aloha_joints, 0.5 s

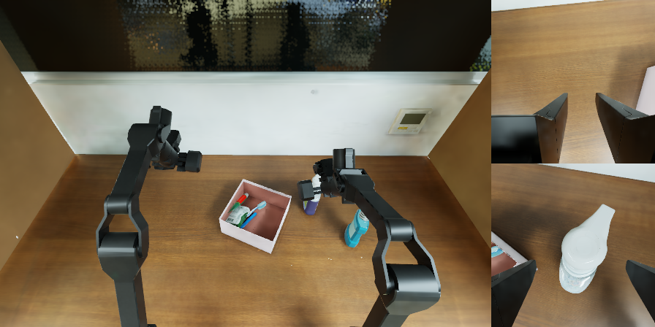R joints -2 104 77 -26 -8 -11, 474 -236 145, 60 12 -79, 20 -98 0, 86. L joints 0 122 124 -68 3 5, 499 235 218, 41 -4 -91, -11 -99 0, 27. Camera -48 12 826, 68 0 -73, 0 -100 0
[0.000, 2.131, 2.171, -1.191, 0.045, 0.092, 0.31, -0.031, 1.820, 1.340, -0.446, -0.137, -0.188, 1.00]

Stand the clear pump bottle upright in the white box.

[0.000, 2.131, 2.171, -1.191, 0.045, 0.092, 0.33, -0.017, 1.912, 1.348, -0.355, -0.125, -0.178, 1.00]
